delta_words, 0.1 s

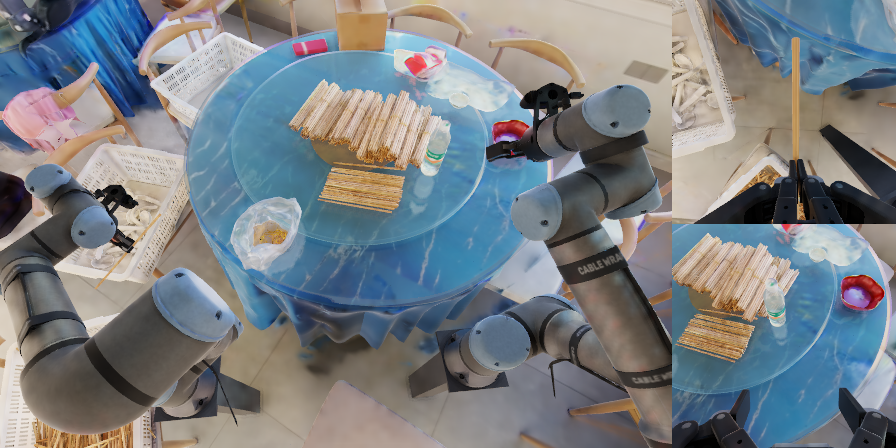R 386 646 545, -6 88 47, 100 3 7, 88. L -587 877 431, 0 100 0, 89 0 -46, 5. Camera 1063, -1 87 50, 100 2 0

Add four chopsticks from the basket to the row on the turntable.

L right 114 up 12 away 52 cw 22 close 4
